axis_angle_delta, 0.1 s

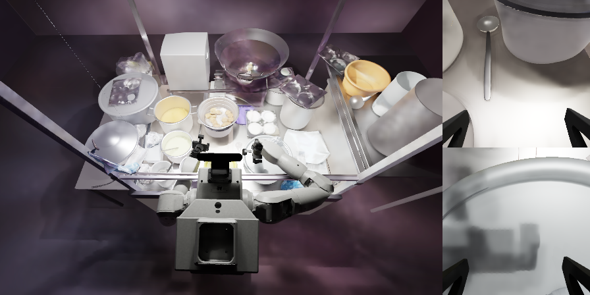R 454 -242 235, 2 1 -100, 100 0 2, 89. L 618 172 164, 80 -11 -59, -17 -98 -6, 90. Camera -197 -31 1553, 49 3 -87, 2 -100 -2

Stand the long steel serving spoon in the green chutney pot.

right position: -0.2 0.0 -0.1; gripper: 9.0
left position: 0.8 0.2 -1.1; rotation: 0.24 0.54 0.81 2.1; gripper: 4.5
